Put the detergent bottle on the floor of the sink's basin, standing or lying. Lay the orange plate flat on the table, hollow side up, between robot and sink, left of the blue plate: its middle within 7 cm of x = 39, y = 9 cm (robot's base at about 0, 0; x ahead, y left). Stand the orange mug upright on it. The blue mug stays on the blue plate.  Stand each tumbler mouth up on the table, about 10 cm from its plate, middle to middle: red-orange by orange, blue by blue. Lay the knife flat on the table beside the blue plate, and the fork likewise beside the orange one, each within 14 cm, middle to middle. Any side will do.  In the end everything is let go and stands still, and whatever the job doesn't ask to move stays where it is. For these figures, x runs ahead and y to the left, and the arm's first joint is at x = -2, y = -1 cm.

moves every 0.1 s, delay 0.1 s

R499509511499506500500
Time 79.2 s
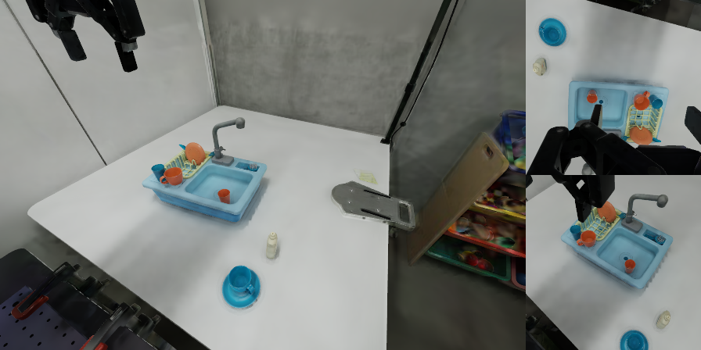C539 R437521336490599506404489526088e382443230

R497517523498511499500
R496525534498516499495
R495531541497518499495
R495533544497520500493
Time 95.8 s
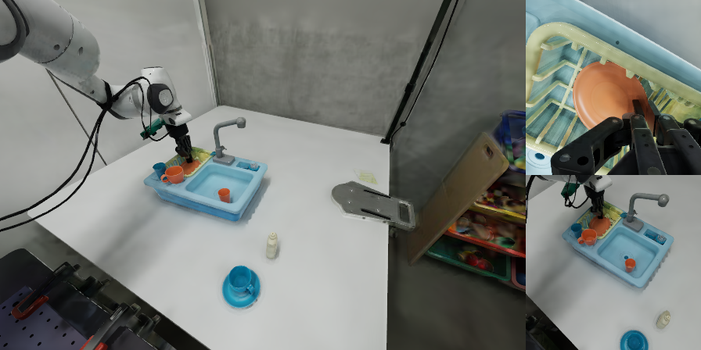C539 R421624425512599494492507599011e395502324

R499494491500500500490
R499491489
R498488488
R497486487
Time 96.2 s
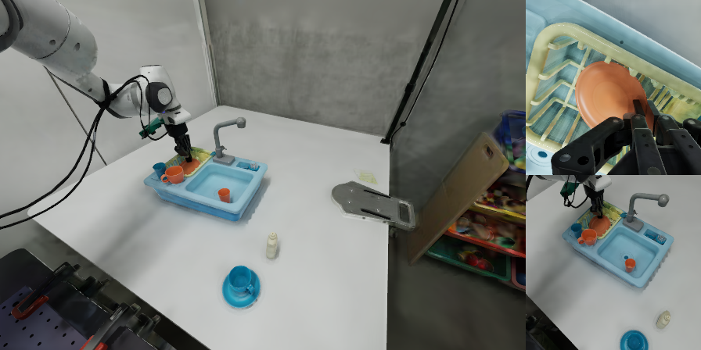C539 R421622424512599494493507599010e395500323

R497484485
R496482484
R496481482
R496480479
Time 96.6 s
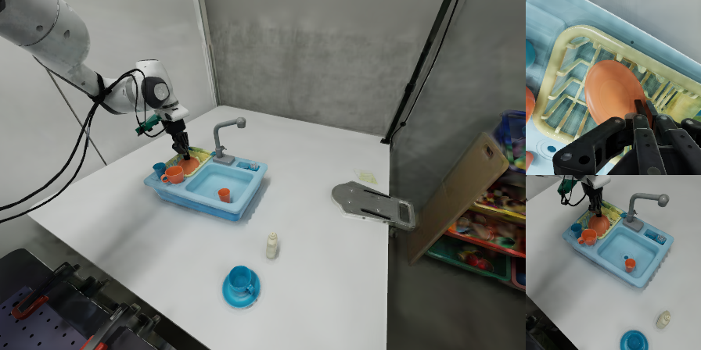C539 R420618421512599494493507599007e395495322

R496480475
R495479472500500499495
R497469478
R498459485
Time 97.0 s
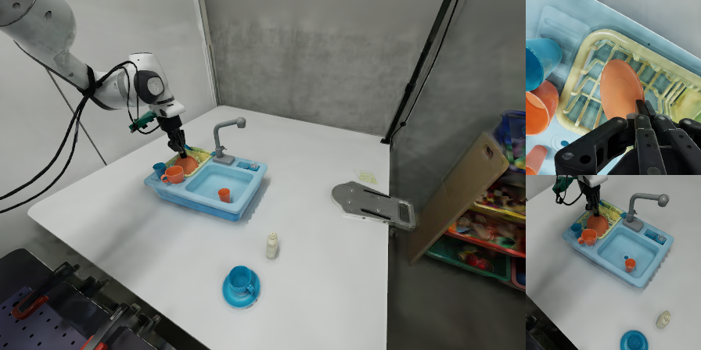C539 R419613416512599494493507599004e394487318

R499445492
R499436494
R499450493
R499468492
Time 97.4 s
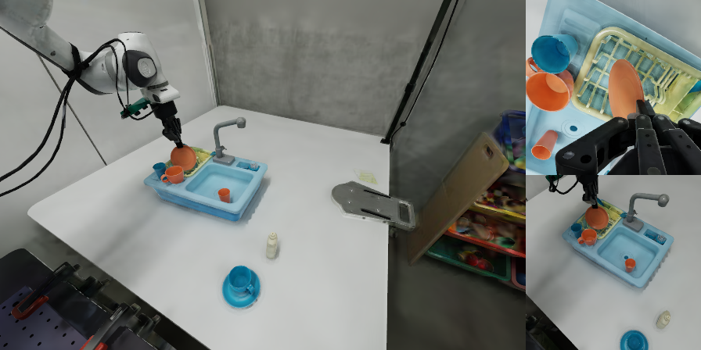C539 R419599416512599496493505600003e393479314

R499487491
R499499491497499499498
R499503493497499499498
R500501496
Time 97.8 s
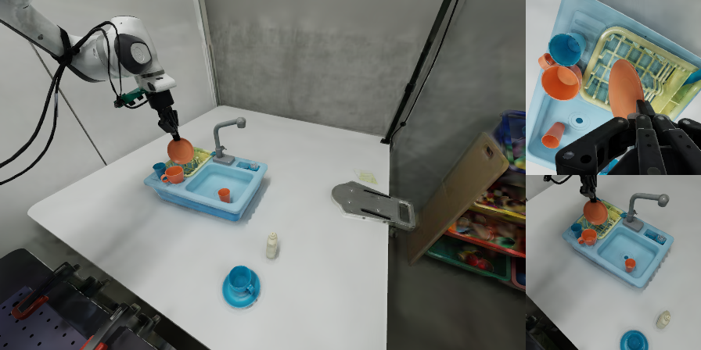C539 R419593414512599495493506600003e392475311

hold
R501498501
R501498502
R501498502
